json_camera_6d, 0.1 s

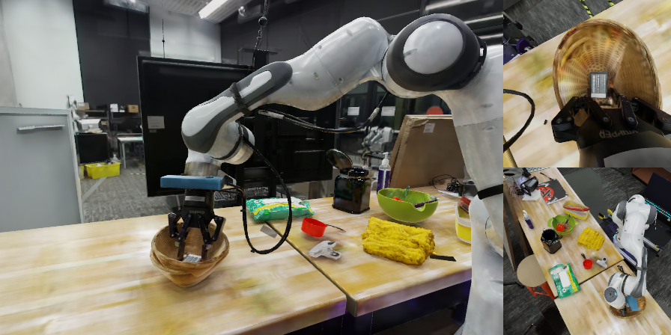R -139 206 594, -7 97 -23, -99 -4 14, 53. Camera 352, 1 -98 -19
{"arm": {"position": [-0.139, 0.206, 0.594], "rotation": [-0.129, -0.239, -0.962, -0.989, -0.039, 0.142], "gripper": 0.053}}

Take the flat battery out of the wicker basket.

{"arm": {"position": [-0.133, 0.210, 0.592], "rotation": [-0.128, -0.236, -0.963, -0.989, -0.036, 0.141], "gripper": 0.052}}
